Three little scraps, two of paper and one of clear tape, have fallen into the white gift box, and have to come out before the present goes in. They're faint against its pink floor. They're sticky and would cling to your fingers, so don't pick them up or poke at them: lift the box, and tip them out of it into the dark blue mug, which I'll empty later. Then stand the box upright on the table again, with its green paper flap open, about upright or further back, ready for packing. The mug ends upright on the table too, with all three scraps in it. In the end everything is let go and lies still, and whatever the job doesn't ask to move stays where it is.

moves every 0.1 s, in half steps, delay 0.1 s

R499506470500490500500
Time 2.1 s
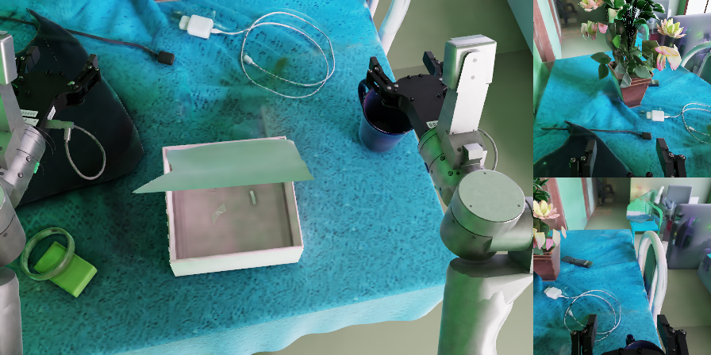C566 R549651362484528595599502517070e564677231 L436651360512527596599499487071e425677229

R499510440502478500500
R507516426502476500500
R503522428500478498500
R495526430500476498500
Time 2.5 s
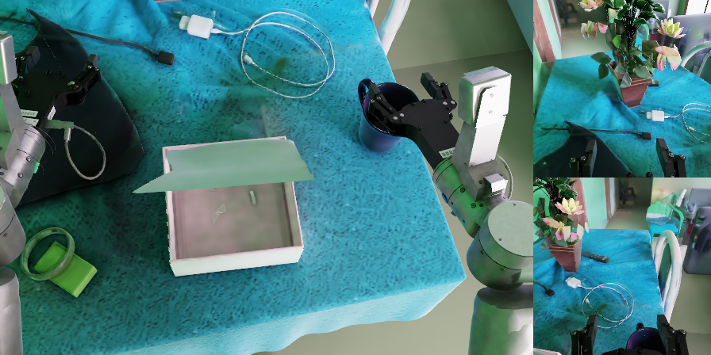C566 R548652353471526592596503529070e570677223 L436651360512527596599499487071e425677229

R491526430502476500500
R487530431502478500500
R477534435500476500500
R473534437500474498500
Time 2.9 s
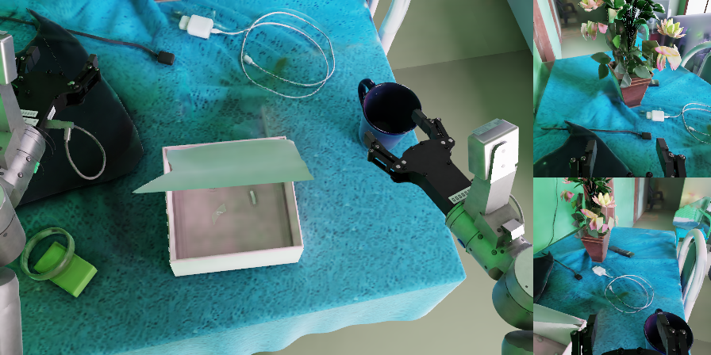C566 R544657337453523585588502548070e577675208 L436651360512527596599499487071e425677229

R467532442500476498500
R460532446500476500500
R454532448500474500500
R448534456500474500500
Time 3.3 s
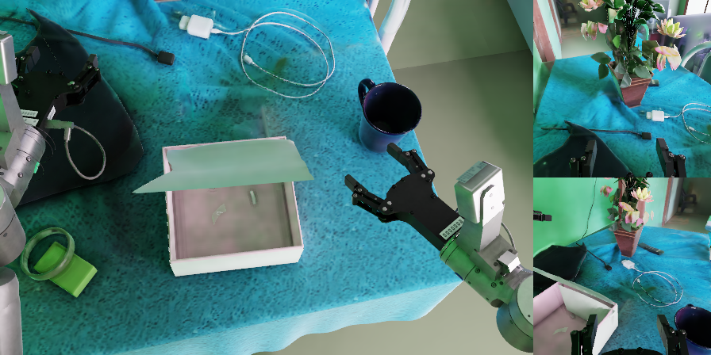C566 R536662326438522575577501563070e581672199 L436651360512527596599499487071e425677229

R440532461500474500500
R438530463500474500500
R435526471500476500500
R433522479500476500500
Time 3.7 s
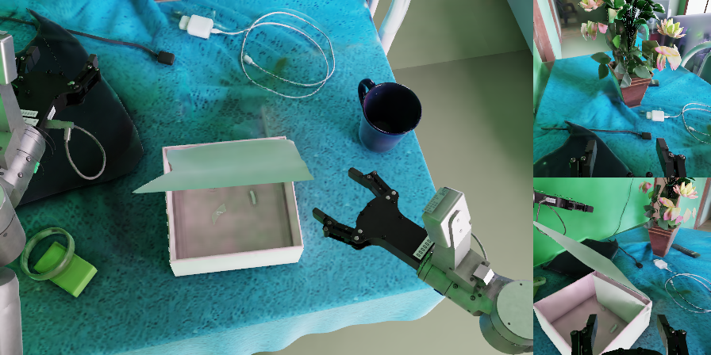C566 R524667318425522563565501576070e583670198 L436651360512527596599499487071e425677229

R435514483502478502500
R458508490502486500500
R464506494500494500500
R464504498
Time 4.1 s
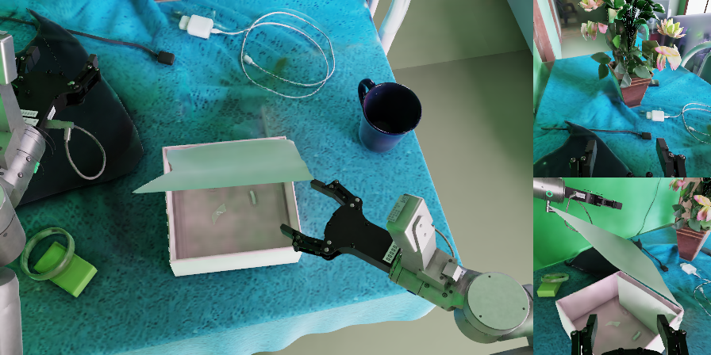C566 R514670315418521554555501584070e583671201 L436651360512527596599499487071e425677229

R464502498
R470498499
R476498499
R480498499
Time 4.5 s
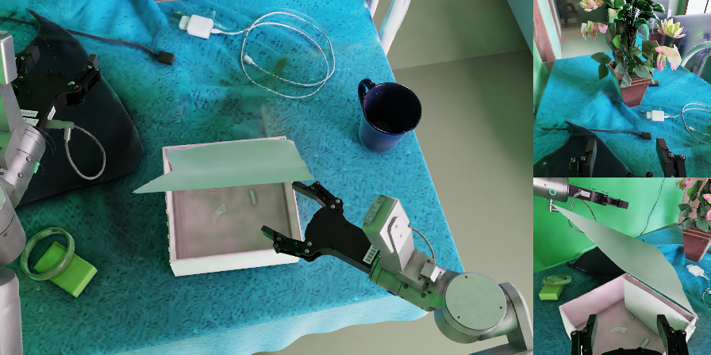C566 R508671315418521553555501584070e581672202 L436651360512527596599499487071e425677229

R482498499
R482498499
R484500499
R484500499
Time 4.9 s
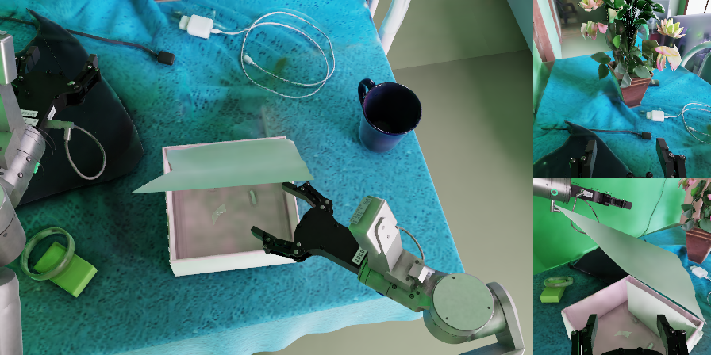C566 R504672314418521553555501584070e580673202 L436651360512527596599499487071e425677229

R490498500
R496498500
hold
hold
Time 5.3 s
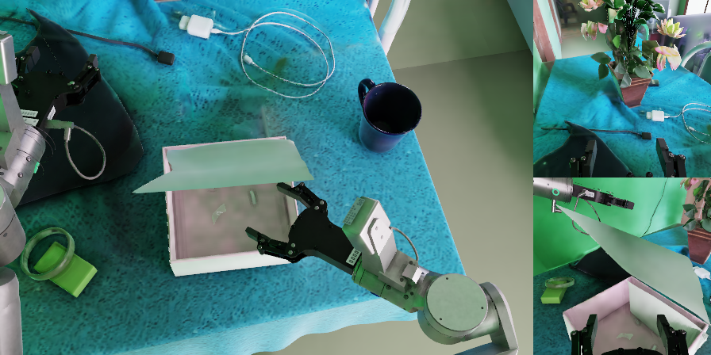C566 R503672314418521553554501584070e579673204 L436651360512527596599499487071e425677229

R489474520500498498500
R482452539498496496500
R477438555500494494500
R477444561500492494500
R483454567500492494500
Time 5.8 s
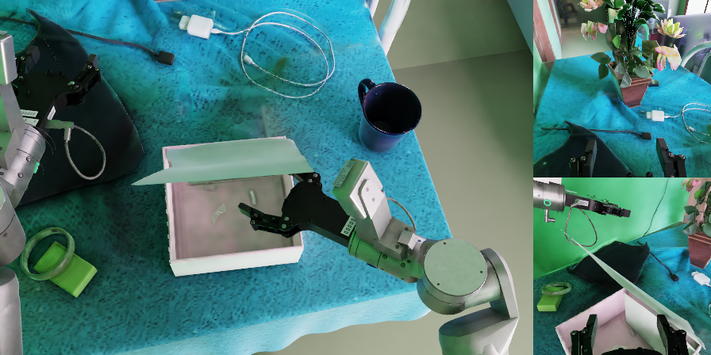C566 R500665322417525550552501585070e579674216 L436651360512527596599499487071e425677229

R491462572498494494500
R496476550498496496500
R494482550500496494500
R491490562496494494500
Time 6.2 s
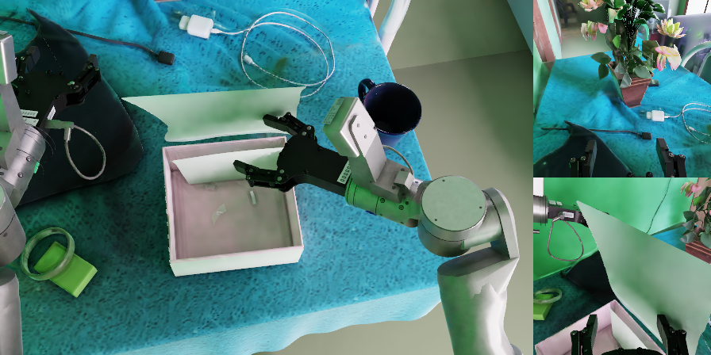C566 R498659334417529547549501587070e578672233 L436651360512527596599499487071e425677229

R496490548498496496500
R496494540500496496500
R494504542498494494500
R506504502498490490500
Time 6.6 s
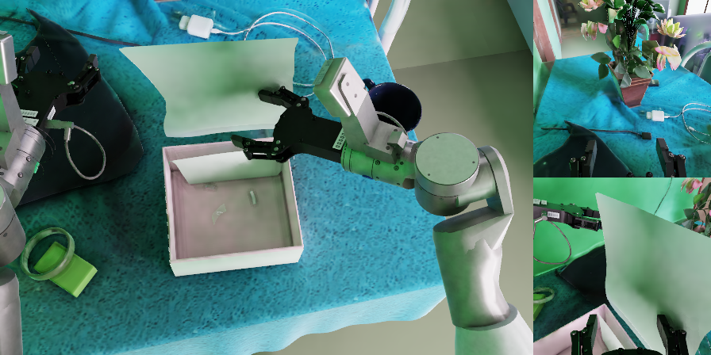C566 R497658343416533543546501589070e578669244 L436651360512527596599499487071e425677229

R514504453499484488500
R512506457498488490500
R516514457497488488491
R523518441497480484491
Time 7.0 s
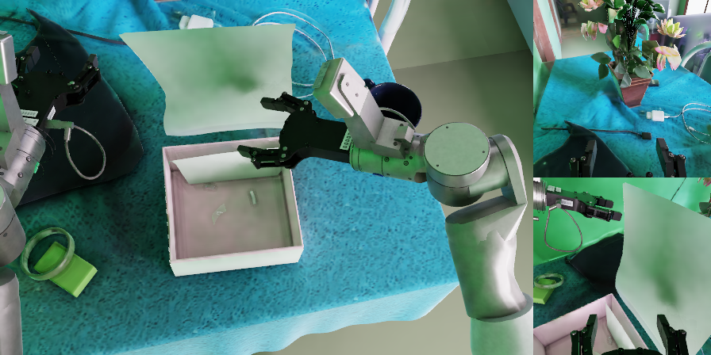C566 R499659337415540535538499593069e583665246 L436651360512527596599499487071e425677229

R525518445499482484494
R526522447499482484494
R529526439497478482494
R528524447497482484500e560458493
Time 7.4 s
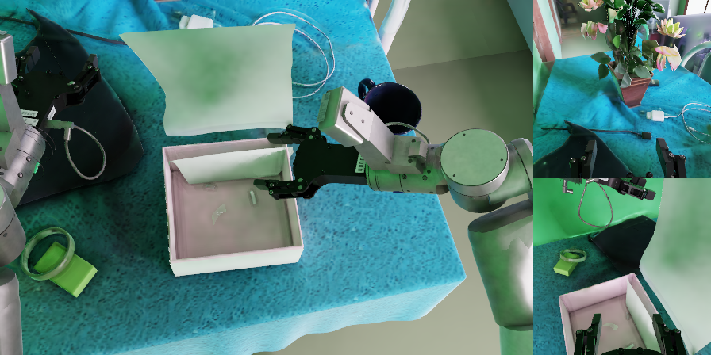C566 R503663326416550522524497597059e591661244 L436651360512527596599499487071e425677229

R524526449497482484494e560452495
R528532449499480482494
R524528451499482484500
R513518473498490490500
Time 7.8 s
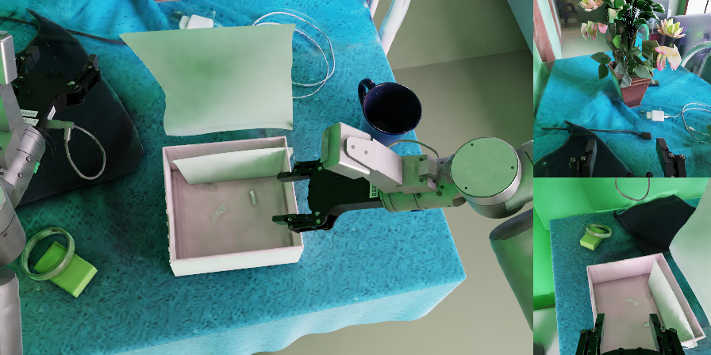C566 R508668315420559510510497599052e601654243 L436651360512527596599499487071e425677229

R505516478498490492494e528466503
R503518476498490492495e532460505
R509520478500492490500
R505514480500492494500
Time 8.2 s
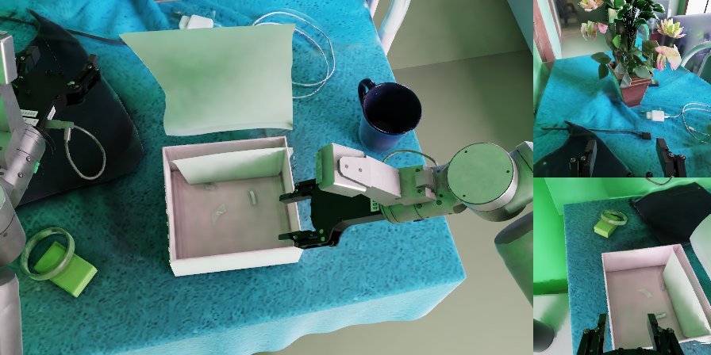C566 R510672310423564504503498600047e606648243 L436651360512527596599499487071e425677229

R503512484500494496500
R503510488500496496500e516476505
R503510486498494496500e518470507
R505510488500494494500
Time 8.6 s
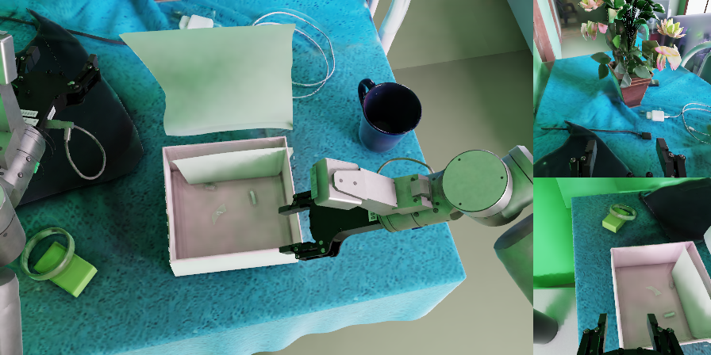C566 R510674306425566500499498600047e608646243 L436651360512527596599499487071e425677229

R502510490500496494500
R502506492
R502502496e508486502
Re508486502
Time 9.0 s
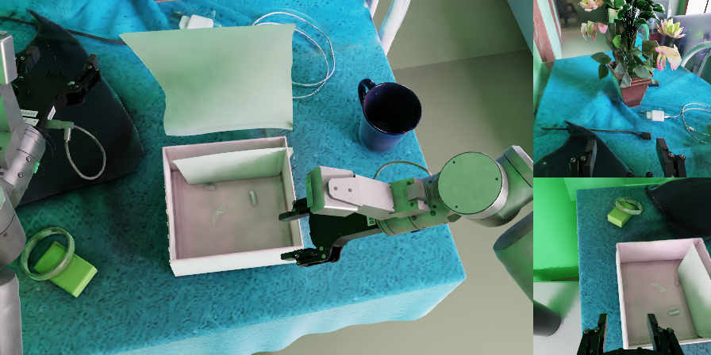C566 R510676305427568498497499600047e609644244 L436651360512527596599499487071e425677229

hold
hold
hold
hold
R488528497498494496485
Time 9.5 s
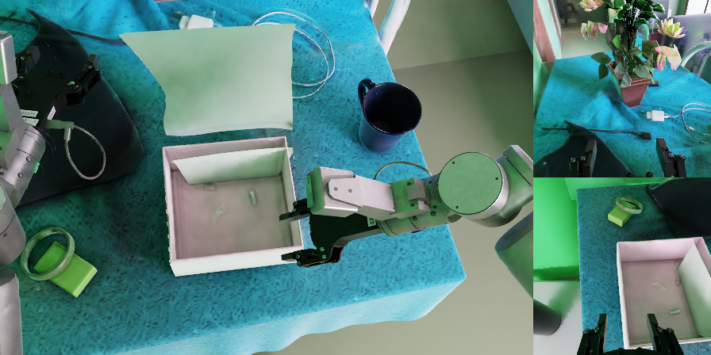C566 R510676305427568498497499600047e609643244 L436651360512527596599499487071e425677229

R474554495498490492485
R474546495498490494490
R478538495498492496500
R484538499498494496500e491494522
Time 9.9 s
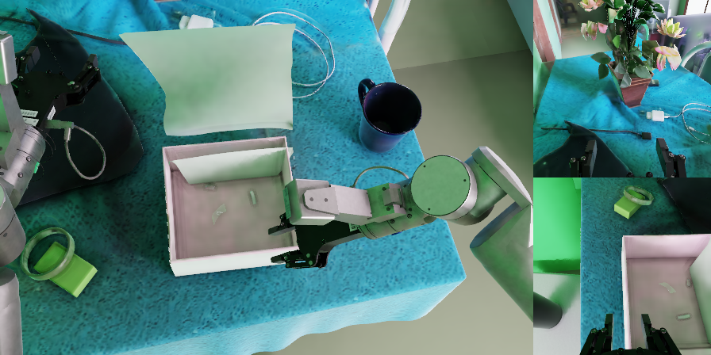C566 R507684304430571494491499600032e606645247 L436651360512527596599499487071e425677229

R484538495498494496500e493492520
R492524502
R492520500
R492520500
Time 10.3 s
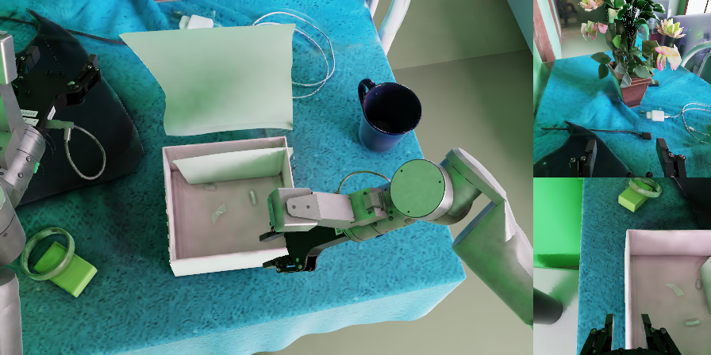C566 R504690304432573492488500599032e605644250 L436651360512527596599499487071e425677229

R492520498
R492518498e500494508
R494512498e502490508
R500512500
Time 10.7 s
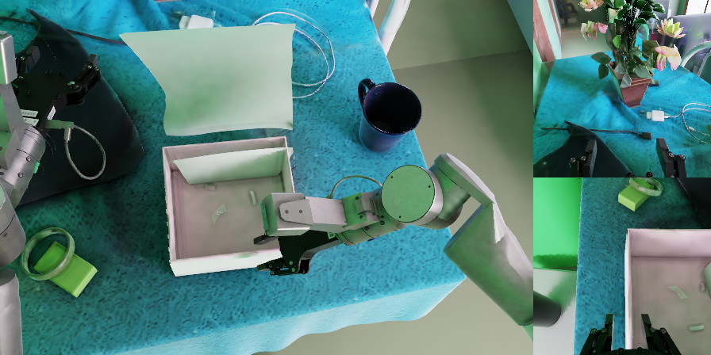C566 R502693303432573491488500599032e604645251 L436651360512527596599499487071e425677229

R498514502
R496516500
R496510498498500500468
R498506498498500500468
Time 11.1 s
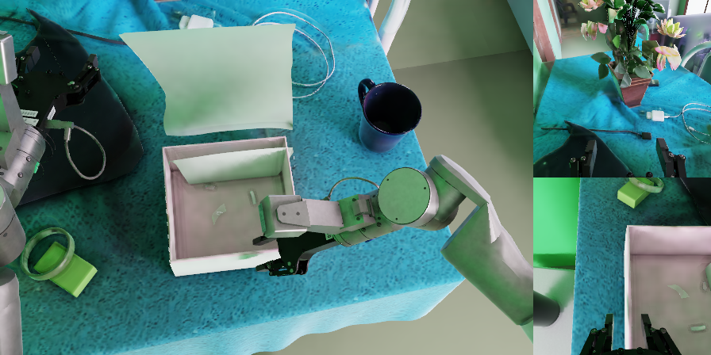C566 R502695303432573492488500599026e604644251 L436651360512527596599499487071e425677229

R500504500498500500481
hold
hold
hold
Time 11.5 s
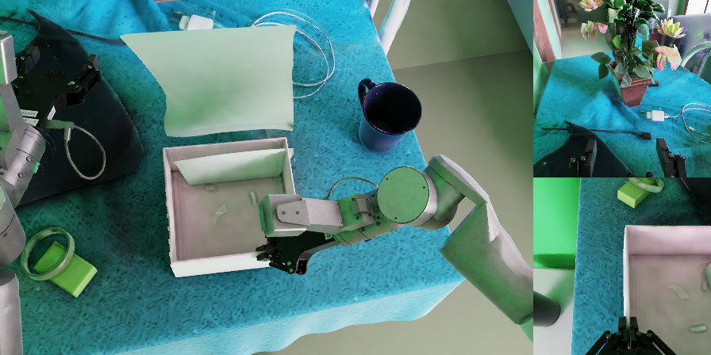C566 R502696304432573491488500599003e604645251 L436651360512527596599499487071e425677229

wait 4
R506480504504500496498
R514458511506500494498
R533444530517496489498
R546440546525496483498
R557434557531496479498
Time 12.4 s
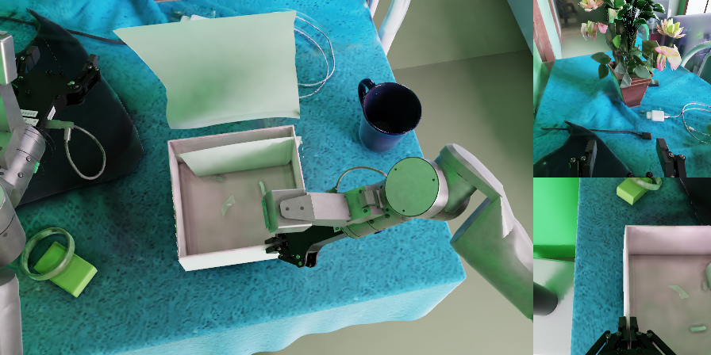C566 R506689306437578495486495599003e606640252 L436651360512527596599499487071e425677229

R561430559533496479498
R563430561533496479498e526436507
R563432559535494480498e526434503
R567432561537494478498
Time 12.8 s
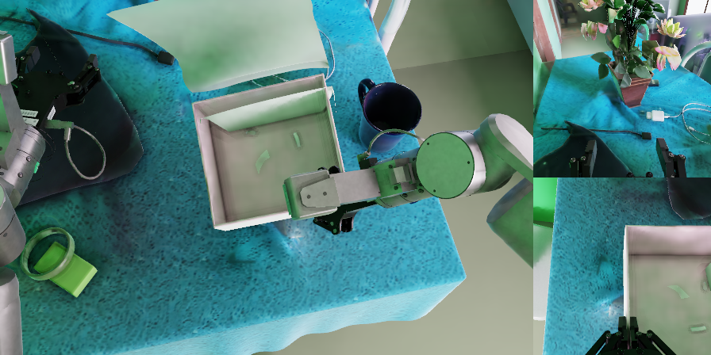C566 R517678316448585509481478596003e609631254 L436651360512527596599499487071e425677229

R565434557535496478498
R564436555533496479498
R564438553533496479498
R564442553535496480498e521458479
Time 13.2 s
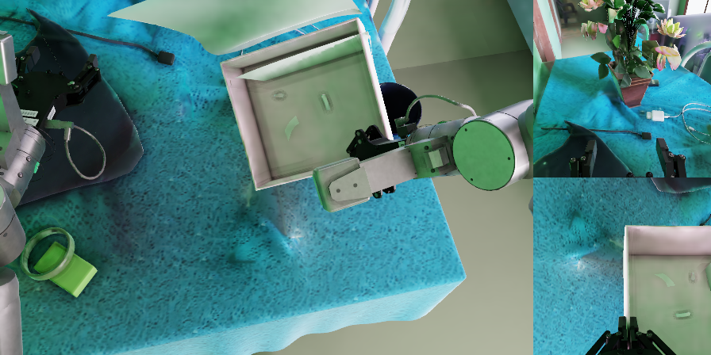C566 R532665329463587531471457586003e614622252 L436651360512527596599499487071e425677229

R564444551535496482498e521460475
R560452547533496483498
R548464538527498485498
R537474528521498489498
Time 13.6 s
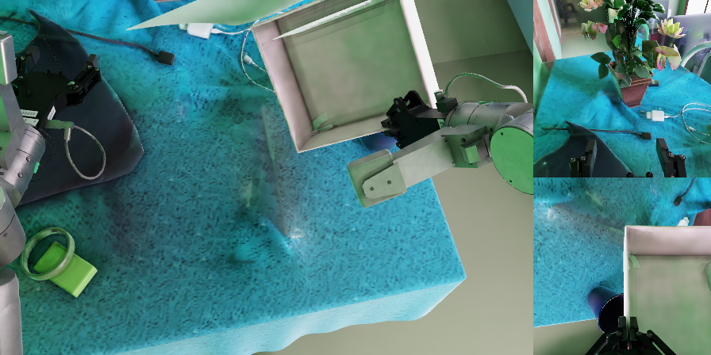C566 R544656339473582550462443573003e617616248 L436651360512527596599499487071e425677229

R523480517512498495498
R521486515510500494498
R521486517512500495498
R519488515512498495498
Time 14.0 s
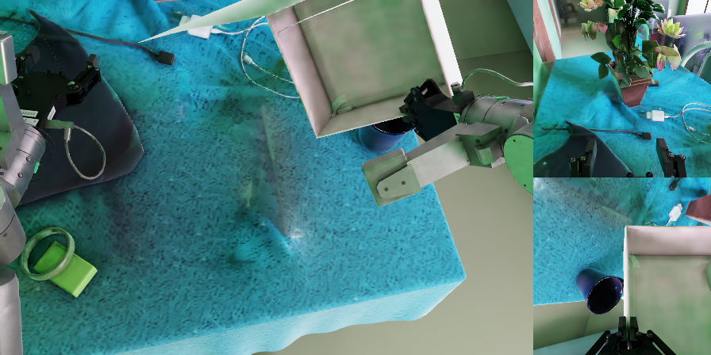C566 R549653343477579557458439567003e619615245 L436651360512527596599499487071e425677229

R518492511510498494498
R514494509508500496498
R512494509506500496498
R512494509506500496498
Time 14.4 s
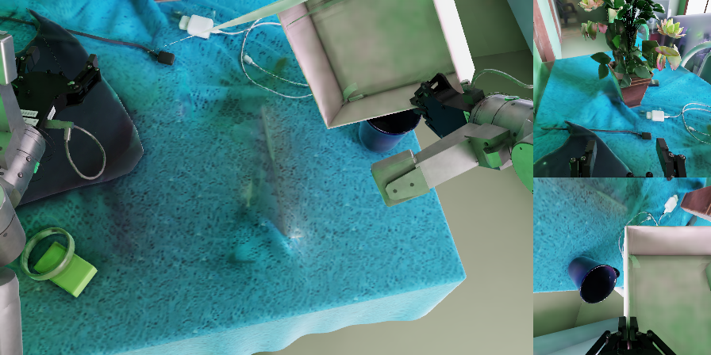C566 R553651345479575562455436562003e620615243 L436651360512527596599499487071e425677229

R514494509508500496498e504488490
R510494506506500498498e504488492
R506494504
R502492502
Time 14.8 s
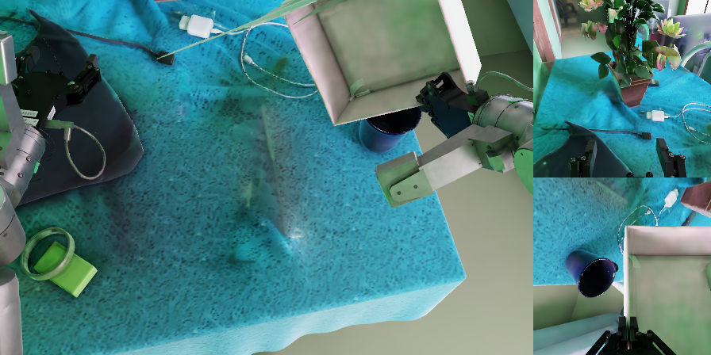C566 R555651346480574565454435560003e620613242 L436651360512527596599499487071e425677229

R502494502
R500494502
R500494502
R500496502
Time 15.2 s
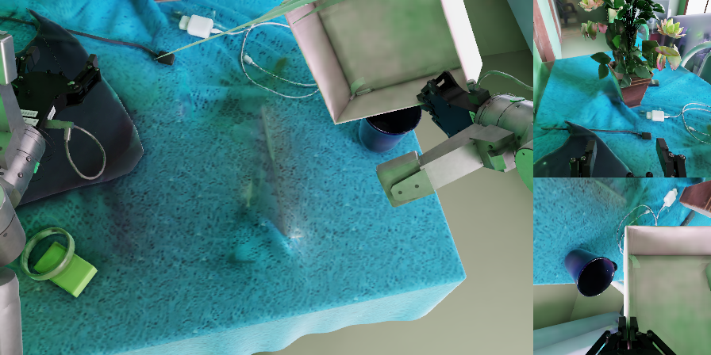C566 R555651346480574565454435560003e621613242 L436651360512527596599499487071e425677229

hold
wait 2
R523496515512498491498
R547494530527496483498
R559508527529498481498
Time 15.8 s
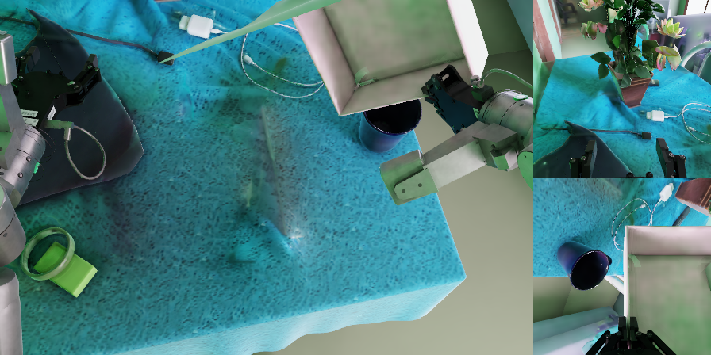C566 R557648349482569571450432554003e621613241 L436651360512527596599499487071e425677229

R557520521527500481498
R551526516525500481498
R549530512525500479498
R542534508527498479498
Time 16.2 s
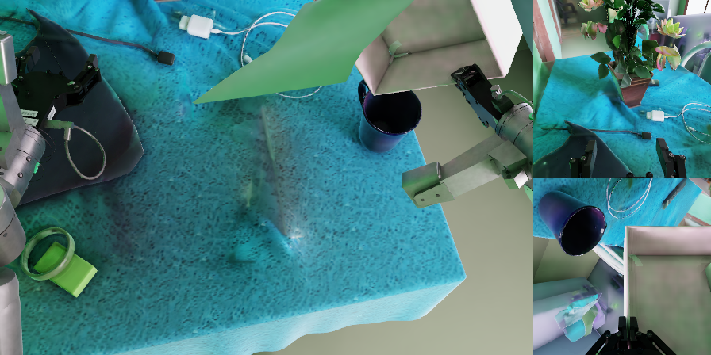C566 R567649354489555583441429539003e623613234 L436651360512527596599499487071e425677229

R536536504527498481498
R526540495525498481498
R520540491527498481498
R511538484527498483498
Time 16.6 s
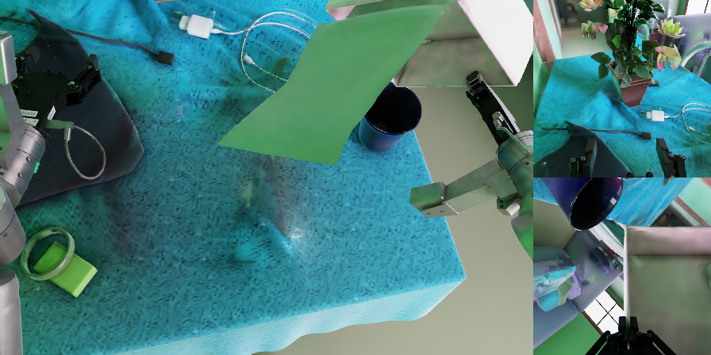C566 R575653357495536593430432522003e624614230 L436651360512527596599499487071e425677229

R505538480527498483498
R499536476527496483498
R491536474525494483498
R495528482512498491498
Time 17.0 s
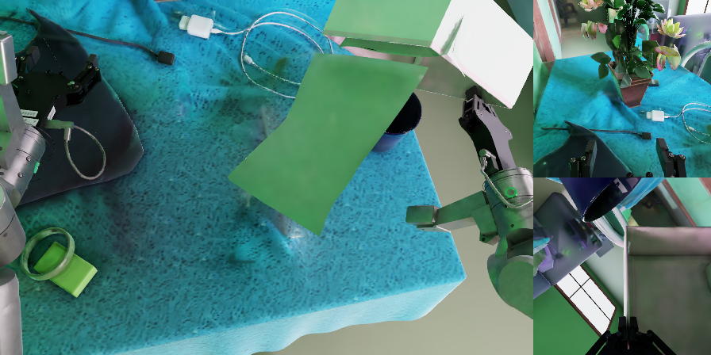C566 R576657353495511599421439503003e624616230 L436651360512527596599499487071e425677229

R495524486512498493498
R493512486518498491498
R493522484514498493498
R495518488508498494498
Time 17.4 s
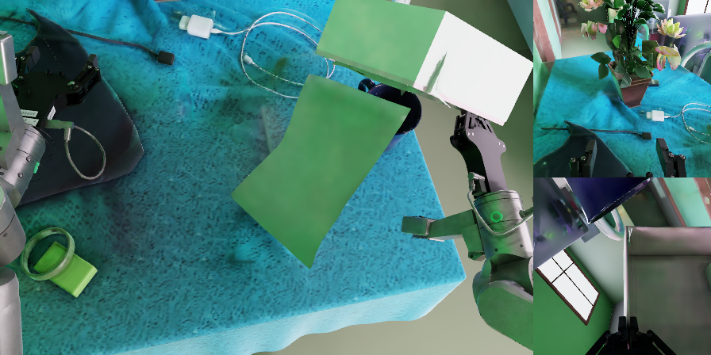C566 R575659351494500600417444495003e623619231 L436651360512527596599499487071e425677229

R497514488510500492498
R495510486516500493498
R493516486516500493498
R495516488512500493498
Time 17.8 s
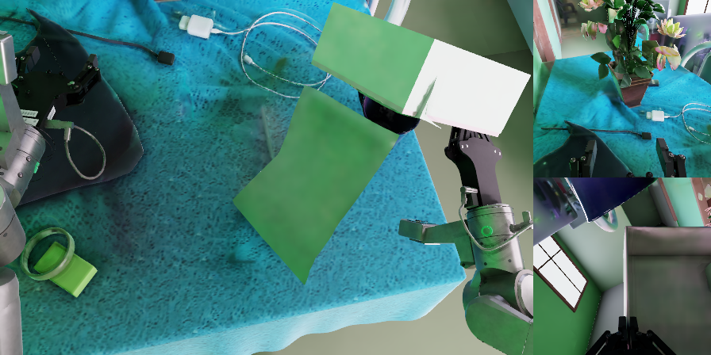C566 R573660348493489599415449488003e622622233 L436651360512527596599499487071e425677229

R498514494e496518496
R502508498e500510492
R502506498
R502504498
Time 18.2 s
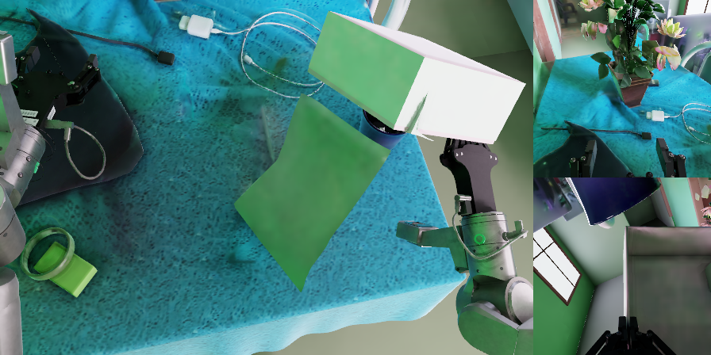C566 R573661347492484598413453485003e621625234 L436651360512527596599499487071e425677229

hold
hold
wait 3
R506496510484500507498
R509494520469502515498
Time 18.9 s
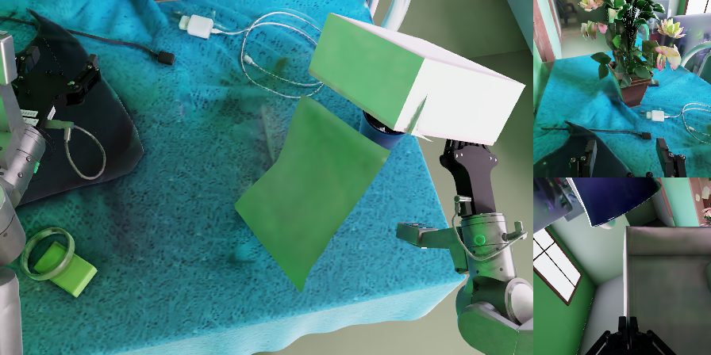C566 R573663347493488599414451487003e621624233 L436651360512527596599499487071e425677229

R509472524469502517498
R509470526469502519498
R511466527469504519498
R509464526469506517498
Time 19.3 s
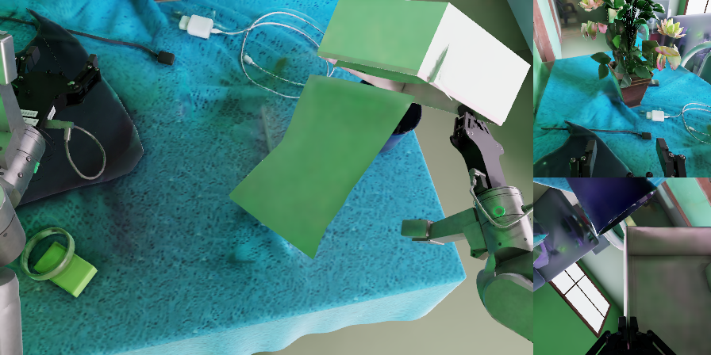C566 R576662352495513599421439504003e624618230 L436651360512527596599499487071e425677229

R499460522471504517498
R493458518471502519498
R484458509471502519498
R476456505471504519498
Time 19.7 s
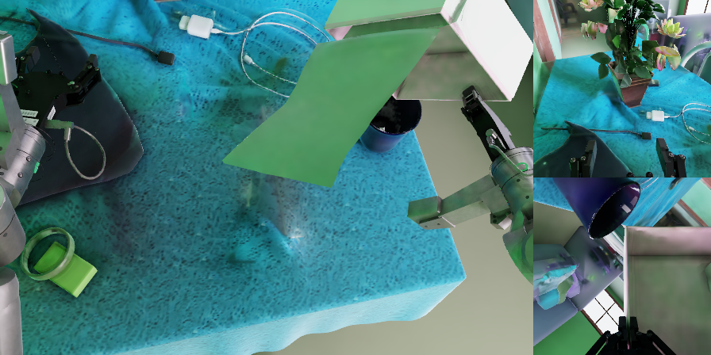C566 R576658355495537593430433523003e624615229 L436651360512527596599499487071e425677229

R460460496471502521498
R452460492473500523498
R447466486471500523498
R443470481471500521498
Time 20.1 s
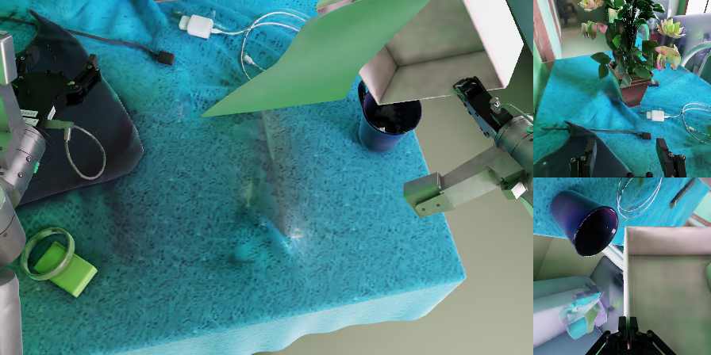C566 R568653353490558581441431542003e623614234 L436651360512527596599499487071e425677229

R437476477471500521498
R435484471471502521498
R435496469471502519498
R435506467471502519498
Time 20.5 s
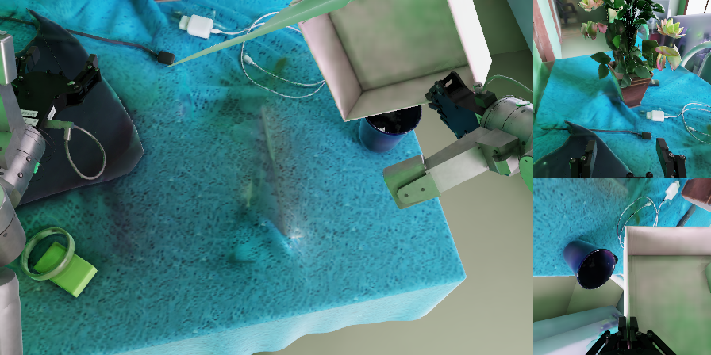C566 R556652346481573566453435559003e621615241 L436651360512527596599499487071e425677229

R459504480483500513498
R463508478483500511498
R453520468475504515498
R455516474481502511498
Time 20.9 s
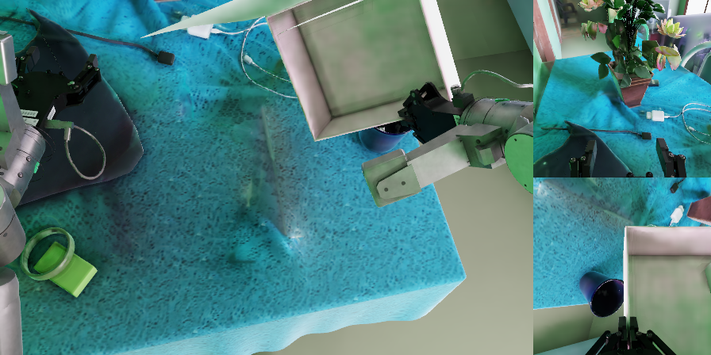C566 R549654341475580555460440569003e619616246 L436651360512527596599499487071e425677229

R459520474481502511498
R454532466475502515498
R457532468479500513498
R457532468479502511498
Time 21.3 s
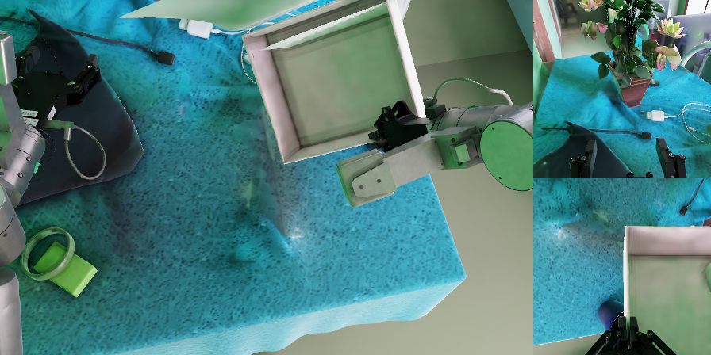C566 R538659334467586540468450580003e616618250 L436651360512527596599499487071e425677229

R454536464475504513498
R454536466477502513498e491500514
R458538466479502513498e496498510
R458540466479502515498
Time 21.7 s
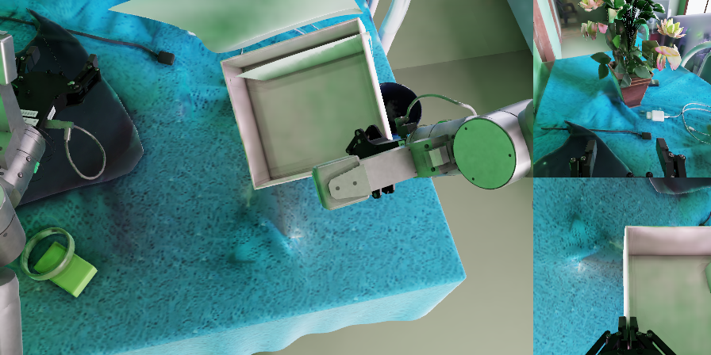C566 R529666326460588527474461588003e614620253 L436651360512527596599499487071e425677229

R458538466479502515498
R458544462477502513498
R454546460477502515498
R456546462477502515498
